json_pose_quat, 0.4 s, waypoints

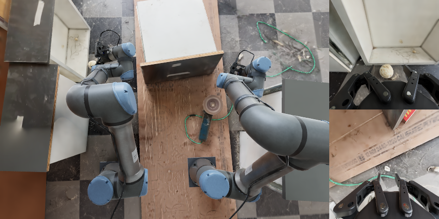R 538 -513 63, 0 0 -100, 91 -42 0, 46. L 705 393 94, 5 87 -50, 100 -6 -1, 88. Camera 263 -23 1095, 11 -3 -99, -4 -100 2
{"right": {"position": [0.538, -0.513, 0.063], "rotation": [0.001, 0.843, 0.538, 0.000], "gripper": 0.046}, "left": {"position": [0.705, 0.393, 0.094], "rotation": [0.346, -0.631, -0.593, -0.362], "gripper": 0.088}}

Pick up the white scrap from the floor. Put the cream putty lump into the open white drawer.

{"right": {"position": [0.539, -0.513, 0.020], "rotation": [0.000, 0.852, 0.524, 0.000], "gripper": 0.047}, "left": {"position": [0.702, 0.417, 0.045], "rotation": [0.346, -0.629, -0.593, -0.363], "gripper": 0.087}}
